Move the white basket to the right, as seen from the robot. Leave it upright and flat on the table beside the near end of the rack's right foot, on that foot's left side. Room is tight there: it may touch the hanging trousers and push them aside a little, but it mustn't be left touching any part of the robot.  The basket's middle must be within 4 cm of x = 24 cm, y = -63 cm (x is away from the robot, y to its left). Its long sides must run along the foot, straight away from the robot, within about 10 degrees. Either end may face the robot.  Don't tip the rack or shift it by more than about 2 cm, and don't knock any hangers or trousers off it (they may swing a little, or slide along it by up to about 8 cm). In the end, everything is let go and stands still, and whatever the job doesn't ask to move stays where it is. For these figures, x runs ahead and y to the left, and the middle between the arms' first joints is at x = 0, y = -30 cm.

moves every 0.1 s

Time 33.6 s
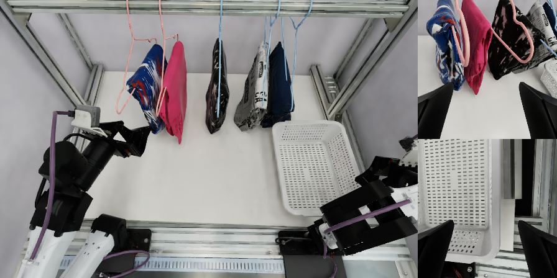C559 R621672322487570570598518499086 L449631345537504593590474465086

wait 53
R493501502501499499500
R485501504
R471502507502497498486
R459503510503496498486
R455504511504496497490
R455505512504497498488
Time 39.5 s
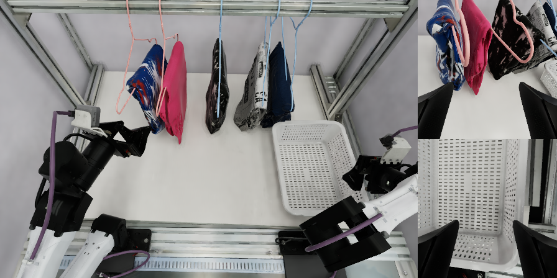C559 R610672325486569571599515504072 L449631345537504593590474465086

R457505513504499498488
R458506513504499498492
R474506509502502499500
R477507508501504498488
R477508510501505498488
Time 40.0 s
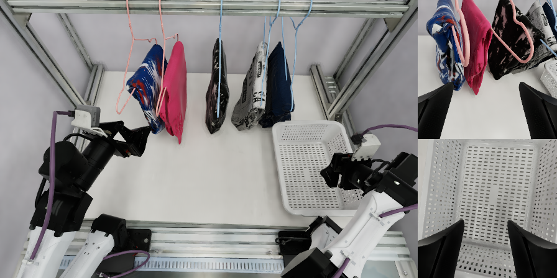C559 R591672330481564575598512514054 L449631345537504593590474465086

R469510512501503496491
R480507510501505496500
R485504513503508496489
R486507515504510496489
R476508517506508495492
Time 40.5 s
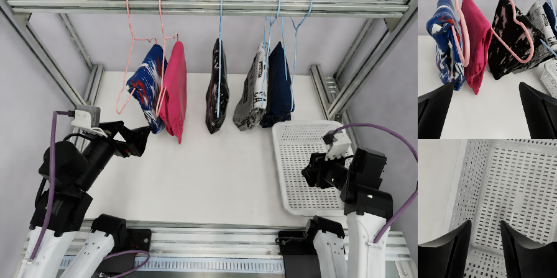C559 R575675331475563573597511523039 L449631345537504593590474465086

R484504516507509495500
R489501520509513496489
R488501523511515497489
R478502524513512497492
R484499522512511498500
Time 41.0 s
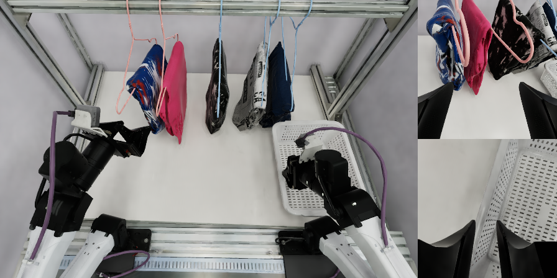C559 R560679333472561574595507530028 L449631345537504593590474465086

R486497526513514499488
R483496528514514499488
R472498527516510499492
R479497524514509500500
R481495527516511502492
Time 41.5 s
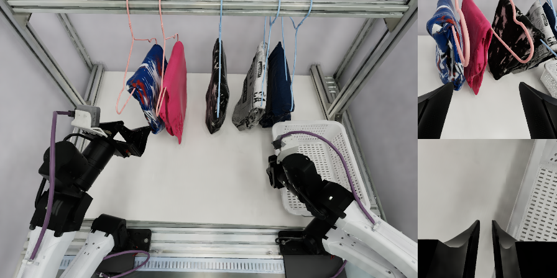C559 R549682337474558577595502530015 L449631345537504593590474465086

R477492528517511503491
R468495528518509502494
R475496523515507502500
R480497529516510504500
R482496534518511506500
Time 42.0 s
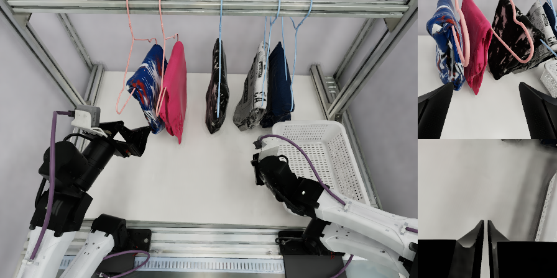C559 R537686343476552582596497529005 L449631345537504593590474465086

R476498537519511507500
R474504538518510506495
R476502540519510507495
R477494541521510509500
R480490546521510508500
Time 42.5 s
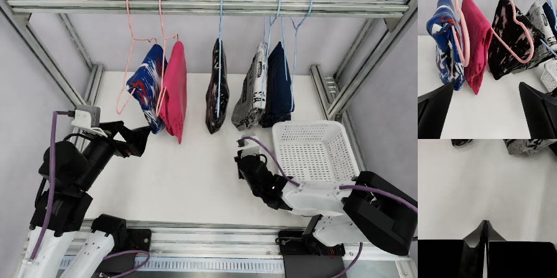C559 R527698353480545587597495525000 L449631345537504593590474465086

R483486548520510508500
R486479546519509508500
R489472545519509508500
R493472541517509507500
R496476536515509505500
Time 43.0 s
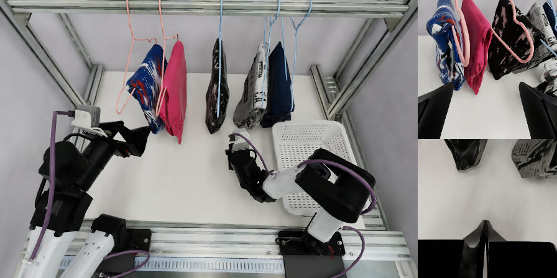C559 R521701364480536591597497522000 L449631345537504593590474465086

R500479531513508504500
R502481526511508503500
R504481522510508503500
R503482520509507502500
R503483519509507502500
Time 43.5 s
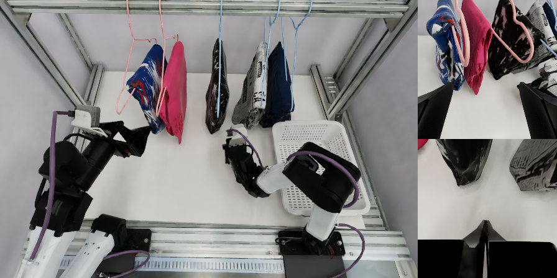C559 R518700370482530593598498520000 L449631345537504593590474465086

R504484519509507502500
R504485519509507502500
R505484516508507502500
R506483514508506502500
R506482511507506501500
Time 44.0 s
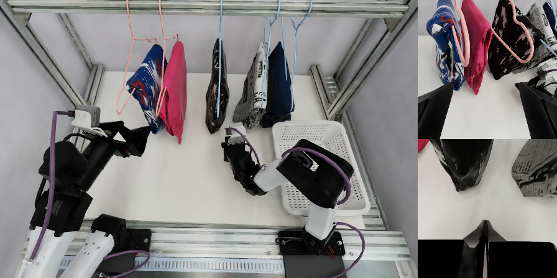C559 R518701373482529594598498519000 L449631345537504593590474465086

R507482510507506501500
R506483510507506501500
R506484510506506501500
R506485509506506501500
R506489506504505501500
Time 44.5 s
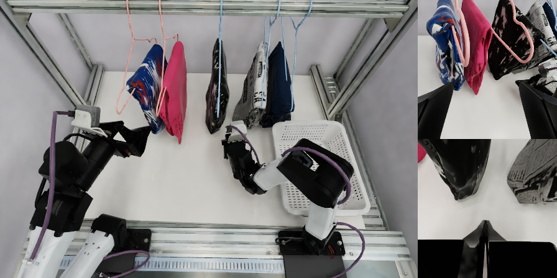C559 R518698375485525596599498516000 L449631345537504593590474465086

R504494503503503501500
R503497501
hold
hold
R500502498
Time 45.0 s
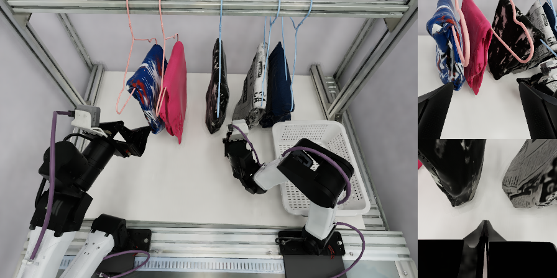C559 R519696376487522597599499513000 L449631345537504593590474465086

R500502498
R500503498
R500502498
R500502498
R500502498
R500502498
R500502498
R500502498
R500502498
R500502498
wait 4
R500498496499500500514
R501496492498500499509
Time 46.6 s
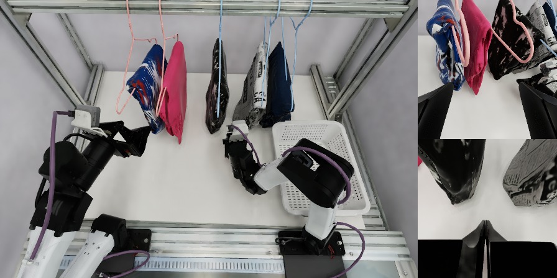C559 R520697375487523596599498514006 L449631345537504593590474465086

R503490483496499499530
R505484476495499500520
R505482468494499500540
R504486467493499499526
R505495472492500498518
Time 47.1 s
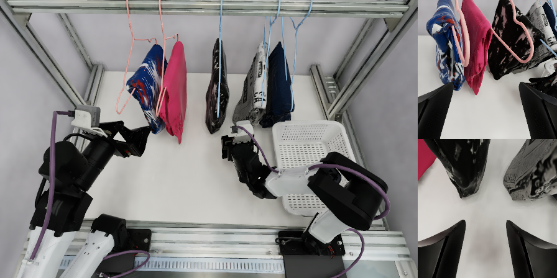C559 R520688367483526595598500518055 L449631345537504593590474465086

R508502477492502496524
R509506480492502496523
R509505482493502496516
R508503484495502497500
R507502487496502497500
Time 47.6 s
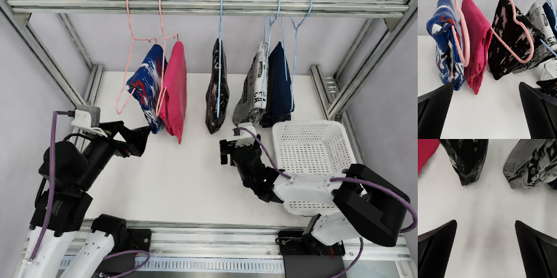C559 R522686361483532593598500519078 L449631345537504593590474465086

R505503489497502498500
R505503490497503498509
R505501490497503498509
R505499490498502498506
R504499493499502499500
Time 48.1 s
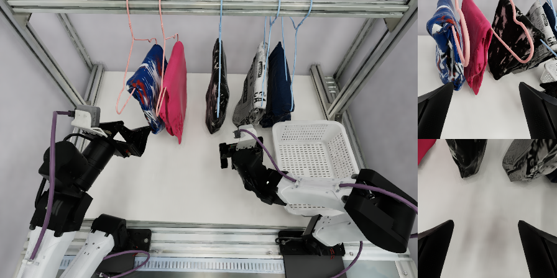C559 R523686357483535592598499519086 L449631345537504593590474465086

R503499496
R503502498499503499500
R502503498499503499500
R502502498
hold
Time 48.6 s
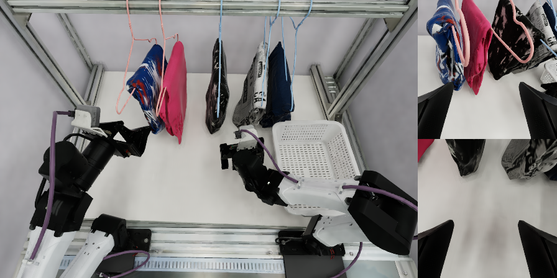C559 R523686356484536592598499518086 L449631345537504593590474465086

hold
hold
hold
R499499501
R498499501
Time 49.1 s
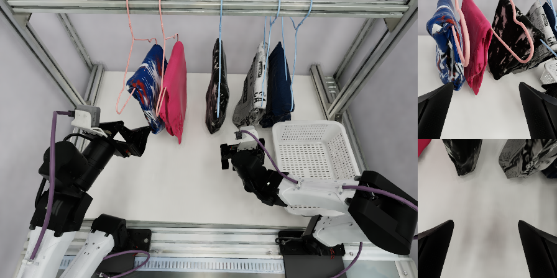C559 R524686356486536592599498516086 L449631345537504593590474465086

R498499501
R498499501
R498499501
R498499501
R498499501
R498498501
R498498501
hold
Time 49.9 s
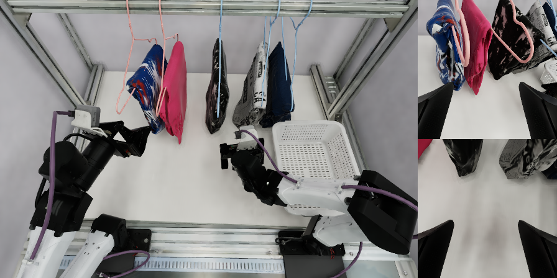C559 R524686356486536592599498516086 L449631345537504593590474465086

hold
hold
hold
hold
hold
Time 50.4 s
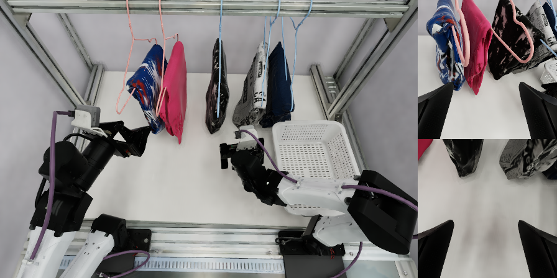C559 R524685356485536592599499516086 L449631345537504593590474465086

hold
hold
hold
hold
hold
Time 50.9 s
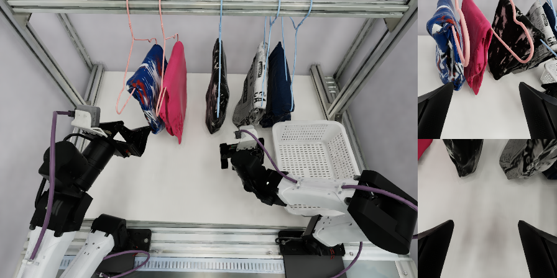C559 R524685356486536592599499516086 L449631345537504593590474465086

hold
hold
hold
hold
hold
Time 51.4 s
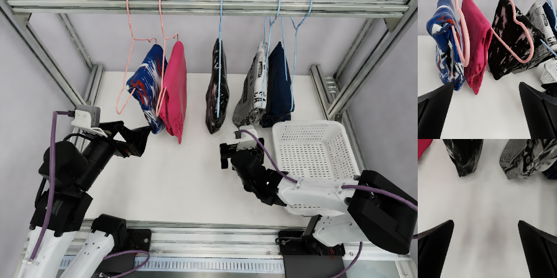C559 R524685356486536592599499516086 L449631345537504593590474465086

done
